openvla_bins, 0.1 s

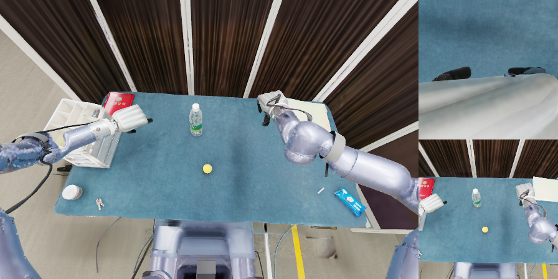R 205 -84 634, -7 47 88, -6 -88 46, 55, tips -3 88 122, -14 133 142, -18 79 85, -37 77 79, -49 76 65. L -289 -55 697, 5 39 92, 79 -57 20, 56, tips 14 86 124, 30 132 143, 28 79 84, 40 80 69, 58 77 63. Camera 794, 4 -46 -89

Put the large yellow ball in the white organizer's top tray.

128 128 128 128 128 128 146 128 128 128 128 128 128 128 128 128 128 128 128 128 128 128 169 145 139 127 134 143 159 128 128 128 128 128 128 128 128 128 128 128 128 128 128 128
